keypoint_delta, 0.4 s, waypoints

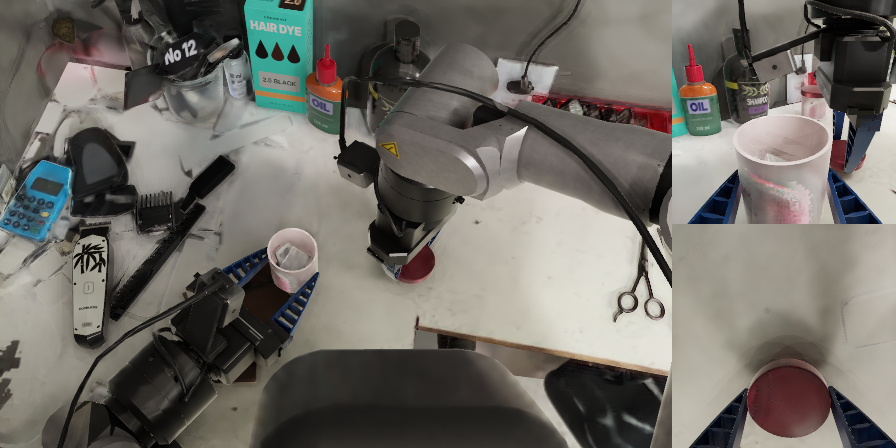R 103 830 424, 0 100 -1, 67 0 74, 55. L -38 771 382, 66 0 76, 76 0 -66, 53. Camera 857, 1 87 49, 100 -1 0

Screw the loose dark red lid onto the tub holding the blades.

R449393485537501526462501478 L500500500469500527531500473
